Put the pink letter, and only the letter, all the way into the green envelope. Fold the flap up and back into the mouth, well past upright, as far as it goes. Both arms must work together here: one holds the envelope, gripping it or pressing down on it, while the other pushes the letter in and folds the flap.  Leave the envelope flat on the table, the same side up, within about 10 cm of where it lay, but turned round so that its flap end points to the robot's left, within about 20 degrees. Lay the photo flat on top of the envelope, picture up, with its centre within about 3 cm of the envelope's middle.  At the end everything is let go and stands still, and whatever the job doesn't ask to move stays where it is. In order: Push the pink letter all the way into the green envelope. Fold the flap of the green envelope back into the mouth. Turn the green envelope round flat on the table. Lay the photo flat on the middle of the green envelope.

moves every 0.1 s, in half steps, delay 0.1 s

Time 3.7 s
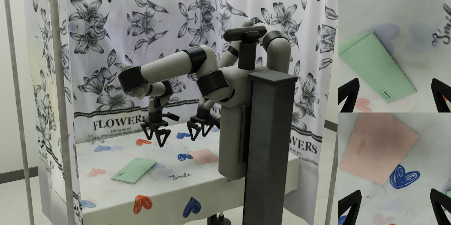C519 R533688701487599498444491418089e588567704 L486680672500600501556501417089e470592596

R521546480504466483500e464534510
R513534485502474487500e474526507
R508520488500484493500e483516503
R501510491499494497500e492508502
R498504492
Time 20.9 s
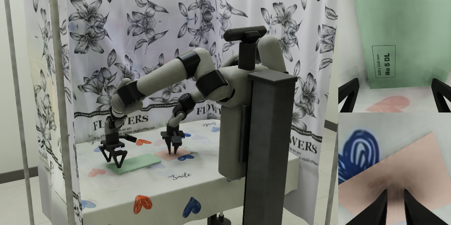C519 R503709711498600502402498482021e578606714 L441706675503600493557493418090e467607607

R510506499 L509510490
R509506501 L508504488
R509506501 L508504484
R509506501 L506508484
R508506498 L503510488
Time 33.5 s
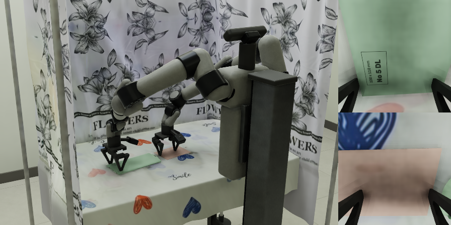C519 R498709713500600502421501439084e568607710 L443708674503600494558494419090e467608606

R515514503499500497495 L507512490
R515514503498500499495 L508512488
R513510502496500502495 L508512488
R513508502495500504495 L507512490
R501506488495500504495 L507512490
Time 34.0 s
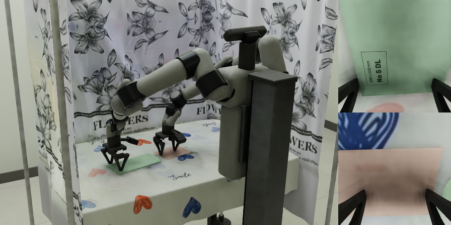C519 R498709714498600500421498439076e569607710 L443708674503600494558494419090e467608606

R489506481498498503495 L507512490
R482506473498498503495 L507512490
R487506479497498501495 L507512490
R486506474497498501495 L508512488
R488508475497498501495 L508512488
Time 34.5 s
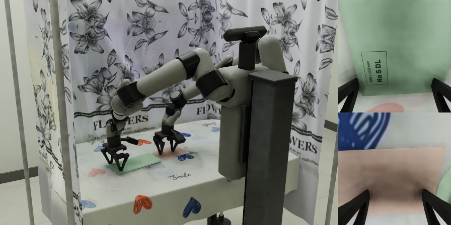C519 R496709713496600499420496440067e569608710 L443708674503600494558494419090e467608606

R488508478498498499495 L507512490
R488508475498498499495 L508512491
R488508475498498499495 L507512490
R488508475498498499495 L507512490
R488506475497498498495 L507512490
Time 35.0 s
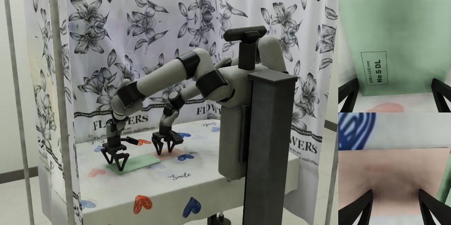C519 R494709711496600500420497440058e567608709 L443708673503600494558494419090e467607606

R491506474496498499495 L508512491
R495508475494498501495 L508512491
R497508479497498501495 L508512491
R499508480497498501495 L508512491
R500500500500500500495 L508512491
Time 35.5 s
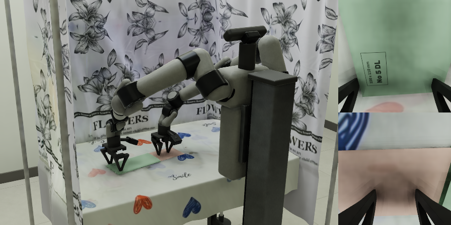C519 R493709711496600500420497440049e566609709 L443708673503600494558494419090e467607606

R500500500500500500495 L508512491
R499500497500500500495 L508512491
R499500494500500500495 L508512491
R499500494500500500495 L508512491
R499500494500498500495 L508512491
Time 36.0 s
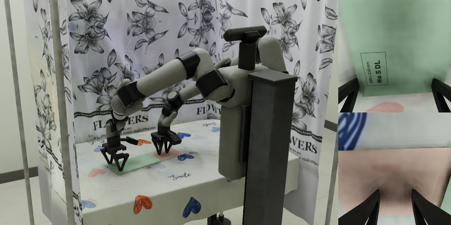C519 R492709711496600501420497441040e566609709 L443708673503600494558494419090e467607606

R499500494498498499495 L508512491
R501500496498498499495 L508512491
R499500497500500500495 L508512491
R499500497500500500495 L508512491
R500502500500500500495 L508512491
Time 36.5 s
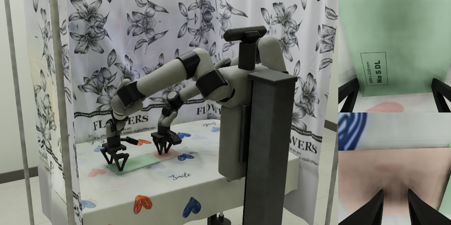C519 R492709710496600500420497440030e566609709 L443708673503600494558494419090e467607606

R500502500500500500495 L508512491
R501500498500500500495 L508512491
R499500497500500500495 L508512491
R500502500500500500495 L508512491
R500502500500500500495 L508512491
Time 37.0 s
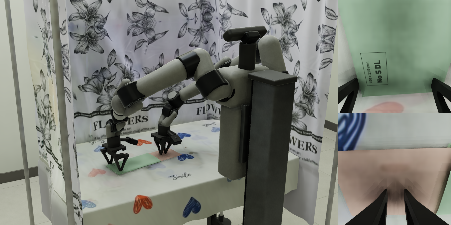C519 R492709710496600500420497440021e566609709 L443708673503600494558494419090e467607606

R500500500500500500495 L508512491
R500500500500500500495 L508512491
R502500501500500500495 L508512491
R500500500500500500495 L508512491
R502500501500500500495 L508512491
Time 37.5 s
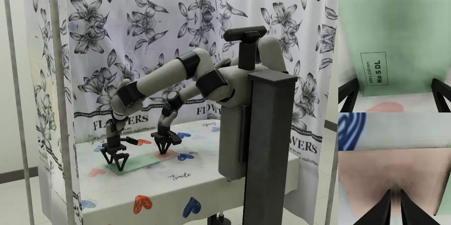C519 R492709710496600500420497440011e566609709 L443708673503600494558494419090e467607606

R500500500500500500495 L508512491
R500500500500500500495 L508512491
L508512491
L508512491
L508512491
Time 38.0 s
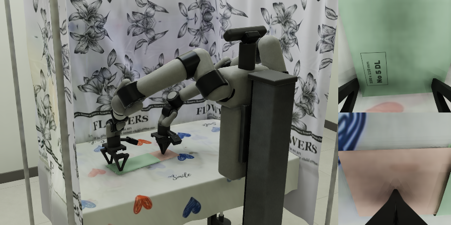C519 R492709710496600500420497440000e566608709 L443708673503600494558494419090e467607606

R500498500 L508512491
R500496500 L508512491
R500484500 L508512491
R498472499 L508512491
R527450518503498495540 L508512491
R556434538504498491540 L508512491
R545454537504500493531 L508512491
R518480527505502496510 L508512491
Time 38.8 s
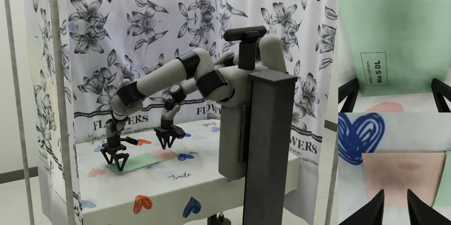C519 R498700711498600499421498439034e570602711 L443708673503600494558494419090e467607606

R504498505 L508512491
L508512491
L508512491
L508512491
L508512491
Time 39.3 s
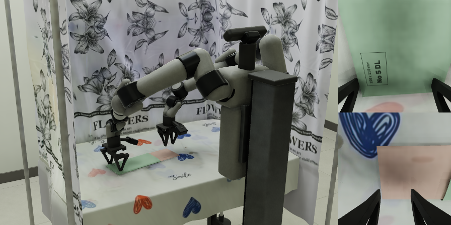C519 R499699713500600500421500439039e572600712 L443708673503600494558494419090e467607606

L508512491
L508512491
L508512491
R502512508500504500483 L508512491
R505530518500508500483 L508512491
R504542515499506502490 L508512491
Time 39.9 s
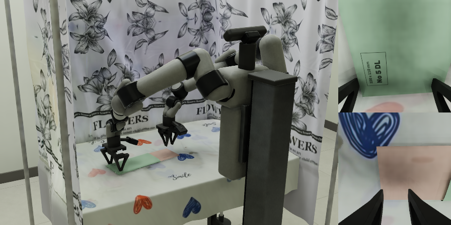C519 R500700714500600501420501440026e572601711 L443708673503600494558494419090e467607606

R503544507 L508512491
R495532497 L508512491
R495528497 L508512491
R497520498 L508512491
R498514496 L508512491
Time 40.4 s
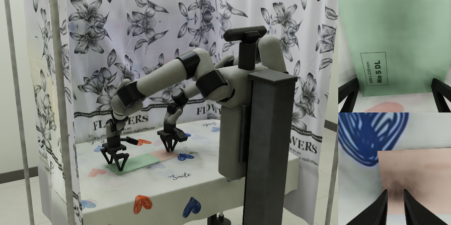C519 R501708715501600500419501442021e570606711 L443708673503600494558494419090e467607606

R495510497 L508512491
R492510497 L508512491
R492510494 L508512491
R493510493 L508512491
R483510482498500503500 L508512491
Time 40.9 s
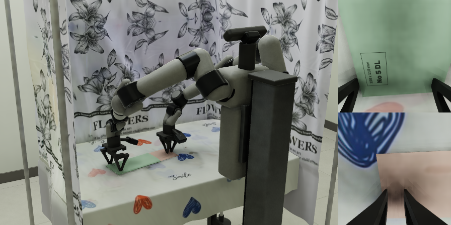C519 R499709715500600501419500442021e569607710 L443708673503600494558494419090e467607606

R472510469496500507500 L508512491
R473510465491498513500 L508512491
R481512471486498517500 L508512491
R487512477485500519500 L508512491
R492512480486500517500 L508512491
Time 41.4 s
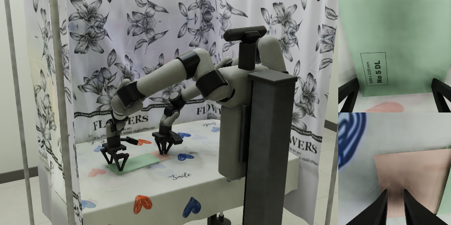C519 R492709709491599495420489442021e568609710 L443708673503600494558494419090e467607606

R493508481485500519500 L508512491
R490508479485500519500 L508512491
R490508483485500519500 L508512491
R486508481484500520500 L508512491
R487508479482500519505 L508512491
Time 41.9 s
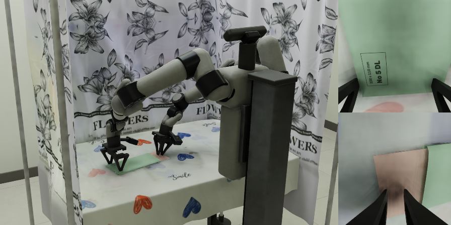C519 R488708706475595484423470444021e571611711 L443708673503600494558494419090e467607606

R486508478482500519505 L510512492
R486508474482498519500 L510512492
R488510475483498518500 L510512492
R488510478485500519500 L510514492
R490510479486500517500 L510512492
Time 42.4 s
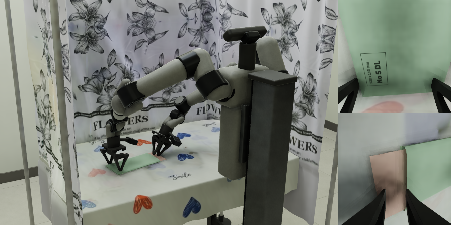C519 R483707703459587472430450449026e573615711 L442708673503600494558494419090e467607606

R492516480487500515500 L510512492
R493518486489500512500 L510512492
R499520487494498506500 L510512492
R503516488 L510512492
R503518485 L510512492
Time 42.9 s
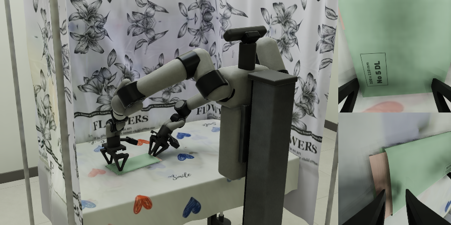C519 R479706700449579465437438454026e573619711 L442708673503600494558494419090e467607606

R502518487498500499500 L510512492
R505518489 L510512492
R511516495 L510512492
R514514497 L510512492
R512514496 L510512492
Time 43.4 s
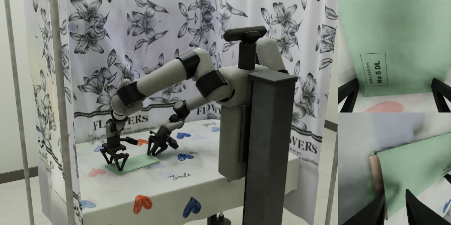C519 R478706698448578464437437454026e572620710 L442708673503600494558494419090e467607606

R500500500500500500500 L510512492
L510512492
L510512492
R503502502 L510512492
R503504502 L510512492
L510512492
L510512492
L510512492
L510512492
L510512492
L510512492
L510512492
R502492501501496498500 L510512492
R502484501499494497500 L510512492
R514486512 L510512492
R520492521 L510512492
R514496519 L510512492
R503506509 L510512492
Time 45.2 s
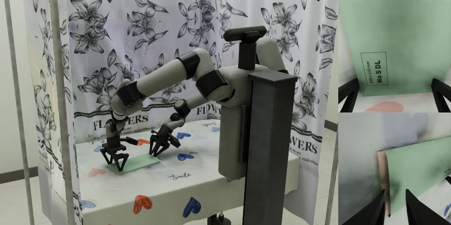C519 R481706700451579463437439452026e573619711 L442708673503600494558494419090e467607606

R496514499 L510512492
R491512499 L510512492
R491506492 L510512492
R489502488 L510512492
R485504480e488506492 L510512492
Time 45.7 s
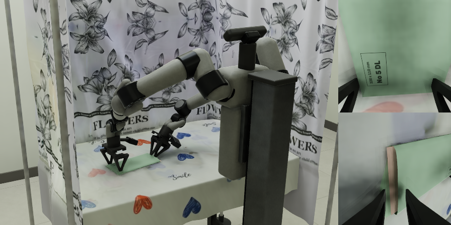C519 R481707701451579464437439452026e572619710 L442708673503600494558494419090e467607606

R483502482 L510512492
R482498480 L510512492
R488498482 L512512493
R491500484 L511512495
R488500485 L511512495
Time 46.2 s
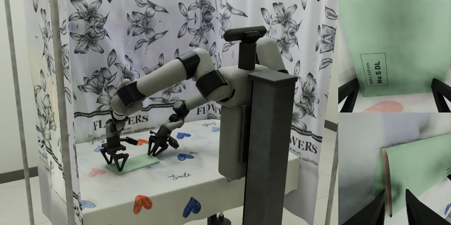C519 R478707700450579464437439452026e571619710 L442708673503600494558494419090e467607606

R490500486 L512512493
R492498487 L513512495
R495498489 L511512495
R497498491 L512512493
R497498491 L512512493
R497496491 L512512493
R498496492 L512512493
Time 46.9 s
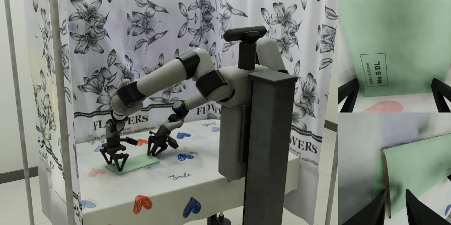C519 R478707699451579464437439452026e570620709 L442708673503600494558494419090e467607606

R500500500500500500500 L512512493
L513512495
L511512495
L512512493
L512512496
L511512495
L512512493
L513512495
L511512495
L512512493
L512512493
L512512493
R497500498 L511512495
R494498494499498502500 L511512495
R491498492 L512512493
R490498491 L513512495
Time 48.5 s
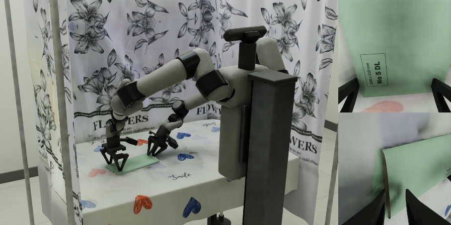C519 R478707699451579464437439452026e570619709 L442708673503600494558494419090e467607606

R491498492 L512512493
R493500493 L512512496
R494500494 L512512496
R496500492 L512512496
R496500492 L512512496
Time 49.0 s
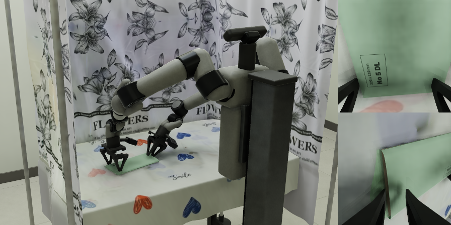C519 R477707699451579464437439452026e569619709 L442708673503600494558494419090e467607606

R496500492 L512512496
R496500492 L515512496
R496500492 L512512496
R494498491497498501500 L512512496
R491494489496496502500 L512512496
R495490489 L513512495
R497486493 L514512497
R499476494498498503524 L514512497
R502472504499500502524 L514512497
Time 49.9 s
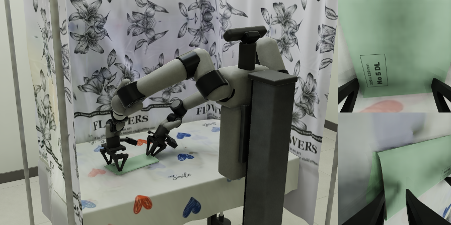C519 R477706698452579462438438452031e569619709 L442708673503600494558494419090e467607606

R503482524502500501514 L515512496
R504492544 L514512497
R503496546 L515512496
R500492529 L512512496
R493496517 L514512497
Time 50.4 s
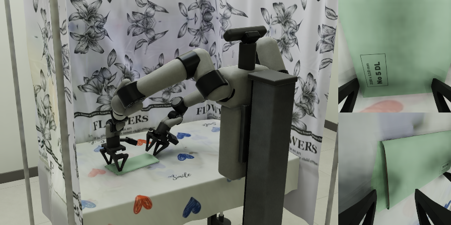C519 R478704701452579461438438452049e569618709 L442708673503600494558494419090e467607606

R489500519 L512512496
R488504521 L512512496
R493508514 L514512497
R493508510 L514512497
R494508506 L512512496
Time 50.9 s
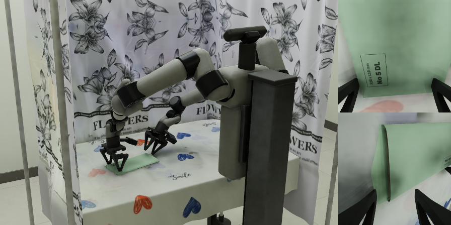C519 R476704705452579462438438451049e565618707 L442708673503600494558494419090e467607606

R494510501 L512512496
R496512499 L512512496
R498510503 L514512497
R499510502 L514512497
R502508501 L512512496
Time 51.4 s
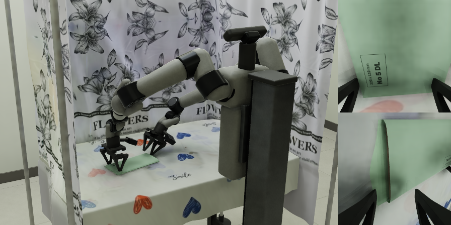C519 R475705705451578461439438451049e562619705 L442708673503600494558494419090e467607606

R502508501 L514512497
R503508502 L512512496
R503506502 L515512496
R505504503 L515512496
R500500500 L512512496
L512512496
L512512496
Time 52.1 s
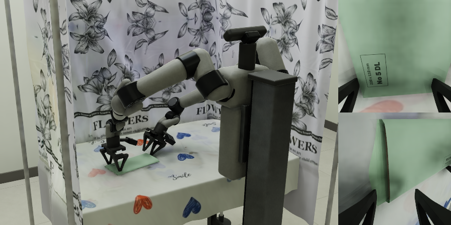C519 R474705705451578462439438451049e562619706 L442708673503600494558494419090e467607606

R504502505 L512512496
R504502508 L514512497
R503502507 L514512497
R501502506 L514512497
R502500504 L512512496
L512512496
R502500504 L512512496
L514512497
L514512497
L514512497
L512512496
R498504499 L512512496
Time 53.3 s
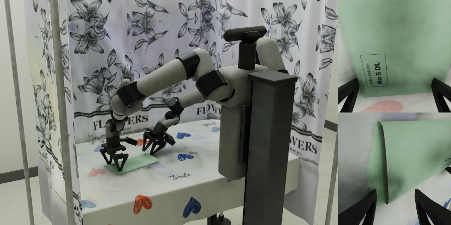C519 R474705705451578462439438451049e563619706 L442708673503600494558494419090e467607606

R498504499 L512512496
R497502498 L514512497
L514512497
R496510492 L513512495
R496510492 L513512495
R496510492 L512512496
R498508492 L512512496
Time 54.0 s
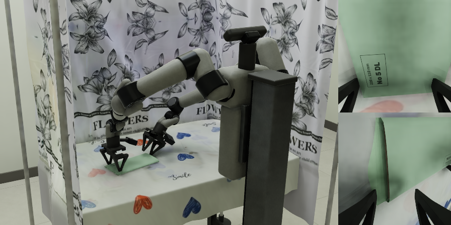C519 R474705705451579462438438451049e562619705 L442708673502600494558494419090e467607606

R500506493 L512512496
R502504494 L514512497
R500500500 L514512497
R500500500 L512512496
L515512496
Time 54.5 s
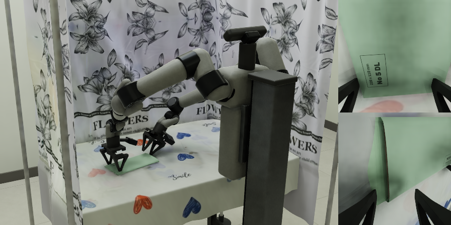C519 R474705705451579462438438451049e562619705 L442708673502600494558494419090e467607606

L515512496
L512512496
L512512496
L513512495
L514512497
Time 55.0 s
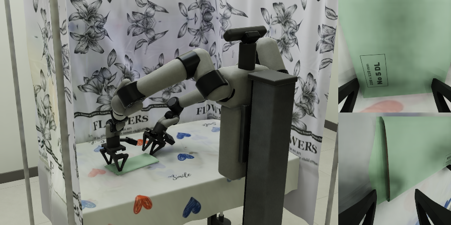C519 R474705706451579462439438451049e562619705 L442708673502600494558494419090e467607606

L512512496
L512512496
L513512495
L515512496
R508500506501502498500 L512510496501502498494
R515500513 L512510496503502499494
R510498509 L513508495508502506490
R502498504 L512506493513502509492
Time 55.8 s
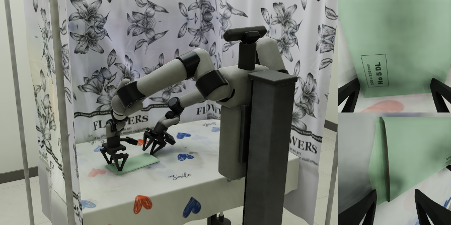C519 R474705706451578462439437451049e562619706 L442708673501600496558496418087e467607605

R496500499 L513506492513500509488
R490504493 L513508487512500508490
R488504492 L515510488505500503487
R488504492 L514514486499500497492
R488492492 L509516490493500493500
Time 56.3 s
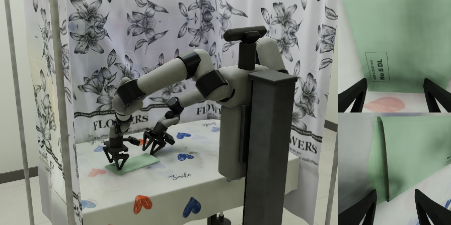C519 R474705706451579462438438452049e562619705 L442707673493600506557509418070e468605601

R490488491 L508518491486500488500
R492486494 L512518493481500485500
R493484496 L511518495481502485500
R499486490 L512518493486502488500
R505488482 L513516492490502491500
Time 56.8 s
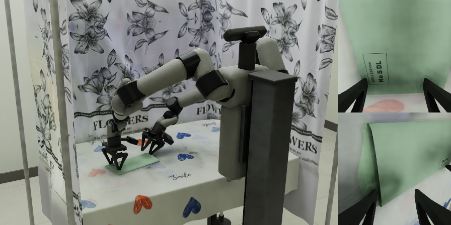C519 R473704703451579462438438452049e562619705 L442708674500600498558498419069e467607605

R506492477 L515518488493502493500
R505496479 L515518488494502494500
R502496479 L516518487494502494500
R501498477 L516518487493502496500
R498496482 L516518487493502496500
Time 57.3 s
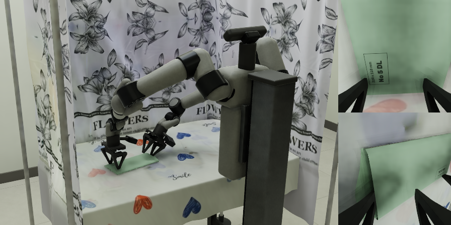C519 R474704698451579463438439451049e567619708 L442707674502600496558496419069e467607606

R498498482 L516518487495502497500
R497498486 L516518487496502495500
R496498488 L518518488496502495500
R496498488 L516518487495502497500
R496496488 L516518487495502497500
R503494495 L516518487496502495500
R510490499 L518518488496502495500
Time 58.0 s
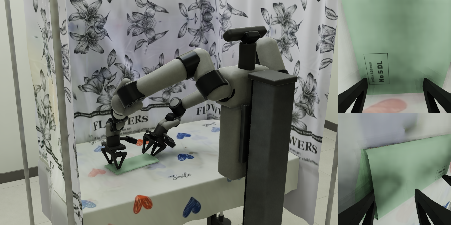C519 R475705697451579464438439451049e568618708 L442707674502600496558496419069e467607606

R516484506501500498500 L516518487495502497500
R516480508502500497500 L516518487495502497500
R512478518 L519518486496502495500
R511480519504502498500 L518518488496502495500
R510486514 L516518487493502496500
